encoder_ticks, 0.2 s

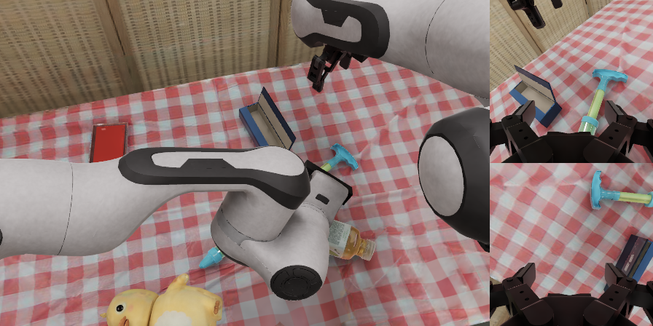R joints -4 35 0 -88 0 123 99, 702 -288 154, 0 0 -100, -54 84 0, 85. L joints 27 65 -70 -127 150 122 -130, 514 -184 106, 78 -35 -52, -57 -75 -35, 85. Camera 117 31 867, 50 -11 -86, -22 -98 0
2008,2446,2053,1042,2047,3450,3174,85,2352,2783,1257,600,3755,3434,569,85

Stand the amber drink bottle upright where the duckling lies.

1963,2349,2064,898,2041,3497,3029,85,2373,2743,1259,601,3727,3547,673,85
